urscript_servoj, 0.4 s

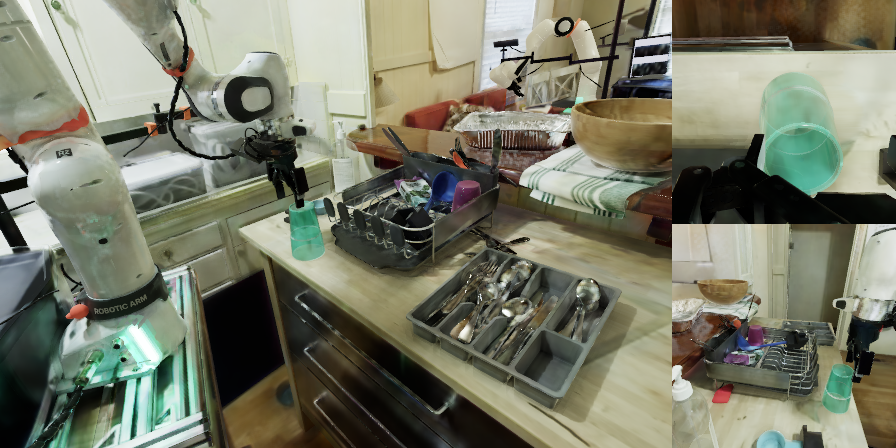R joints 12 -10 17 -154 5 146 10, 361 194 147, 1 1 -100, -26 97 0, 85. Camera 172 -647 495, 30 84 -44, 92 -38 -10
servoj([0.2148, -0.1779, 0.2900, -2.6965, 0.0803, 2.5444, 0.1684])
rq_move(0)

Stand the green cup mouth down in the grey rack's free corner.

servoj([0.1884, -0.1142, 0.2667, -2.6289, 0.0467, 2.5260, 0.1238])
